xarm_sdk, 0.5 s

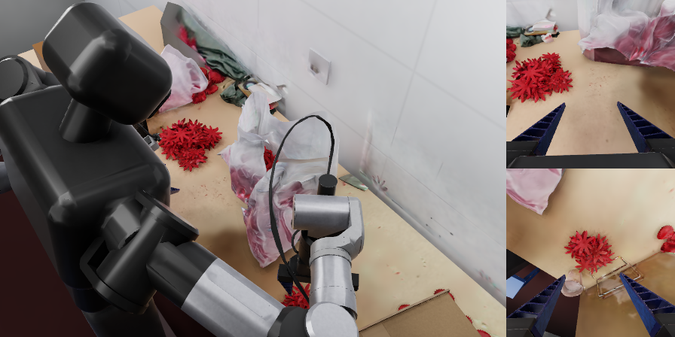R 298 -304 137, 0 0 -100, 70 -72 0, 103. L 231 220 97, 78 -13 -61, -16 -99 1, 103. Camera -114 -619 1141, 40 52 -75, 80 -61 0
right.set_servo_cartesian([298.2, -304.2, 137.1, 179.8, -0.2, 44.3])
right.set_gripper_position(850)
left.set_servo_cartesian([231.1, 220.0, 96.6, 179.4, -52.4, -8.6])
left.set_gripper_position(850)

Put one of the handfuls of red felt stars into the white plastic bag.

right.set_servo_cartesian([297.5, -306.4, 71.6, 180.0, 0.2, 49.7])
right.set_gripper_position(722)
